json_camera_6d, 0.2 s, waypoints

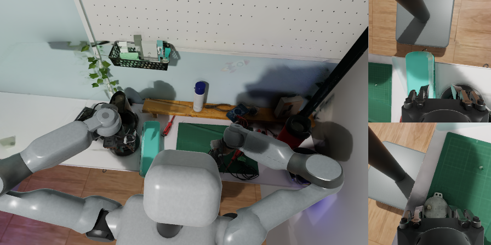R 134 233 1177, -28 59 76, -25 -81 53, 49. L -254 128 990, 4 49 87, -100 4 2, 47. Camera 1119, 2 -56 -83
{"right": {"position": [0.134, 0.233, 1.177], "rotation": [-0.927, 0.046, -0.373, -0.255, -0.806, 0.535], "gripper": 0.049}, "left": {"position": [-0.254, 0.128, 0.990], "rotation": [0.025, 0.873, -0.488, -0.999, 0.040, 0.020], "gripper": 0.047}}

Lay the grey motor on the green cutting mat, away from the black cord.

{"right": {"position": [0.134, 0.232, 1.178], "rotation": [-0.927, 0.045, -0.372, -0.254, -0.806, 0.535], "gripper": 0.006}, "left": {"position": [-0.255, 0.128, 0.990], "rotation": [0.025, 0.873, -0.487, -0.999, 0.039, 0.019], "gripper": 0.047}}
